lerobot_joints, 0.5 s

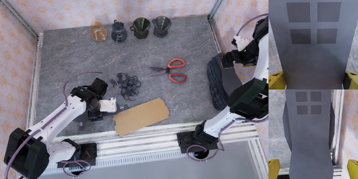R joints -32 106 105 -88 2 -29, 291 -490 201, 1 -4 -100, -6 -100 4, 80. L joints -32 83 51 -58 0 54, 185 176 71, 0 0 -100, -100 -2 0, 65. Camera -4 3 878, 33 -2 -94, -11 -99 -2
{"right_j1.pos": -31.9, "right_j2.pos": 105.8, "right_j3.pos": 105.4, "right_j4.pos": -87.7, "right_j5.pos": 2.1, "right_j6.pos": -28.7, "right_grip.pos": 86, "left_j1.pos": -31.7, "left_j2.pos": 82.8, "left_j3.pos": 50.6, "left_j4.pos": -57.7, "left_j5.pos": -0.2, "left_j6.pos": 54.4, "left_grip.pos": 70}

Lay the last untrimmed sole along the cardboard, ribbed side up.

{"right_j1.pos": -31.9, "right_j2.pos": 105.8, "right_j3.pos": 105.4, "right_j4.pos": -87.7, "right_j5.pos": 2.1, "right_j6.pos": -28.7, "right_grip.pos": 87, "left_j1.pos": -45.7, "left_j2.pos": 94.0, "left_j3.pos": 60.2, "left_j4.pos": -57.9, "left_j5.pos": -0.1, "left_j6.pos": 33.7, "left_grip.pos": 27}
